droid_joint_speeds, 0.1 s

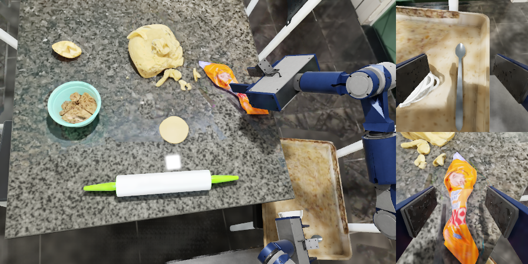R joints -42 106 86 -67 8 79 -24, 653 -41 67, 52 38 -76, 60 -80 1, 63. L joints -80 -126 147 -66 0 56 42, 220 -236 -198, -2 -70 -71, -100 4 0, 85. Camera 290 222 695, 34 -18 -92, -15 -98 13

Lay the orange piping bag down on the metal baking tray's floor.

[-0.05, 0.00, -0.01, 0.10, 0.02, -0.14, -0.05, 0.32, 0.00, 0.00, 0.00, 0.00, 0.00, 0.00, 0.00, 0.00]
